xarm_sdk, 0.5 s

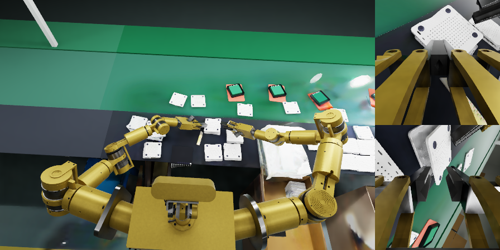R 585 -221 59, 53 64 -56, 20 55 81, 23. L 595 -99 29, 33 -74 -58, -76 -58 31, 0. Camera -155 -5 1277, 51 1 -86, 5 -100 2
right.set_servo_cartesian([585.1, -221.5, 58.5, 124.7, 9.4, 146.9])
right.set_gripper_position(219)
left.set_servo_cartesian([595.4, -99.0, 29.1, 152.1, -48.6, -31.0])
left.set_gripper_position(0)

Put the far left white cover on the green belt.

right.set_servo_cartesian([592.5, -209.9, 34.8, 124.9, 5.7, 144.4])
right.set_gripper_position(221)
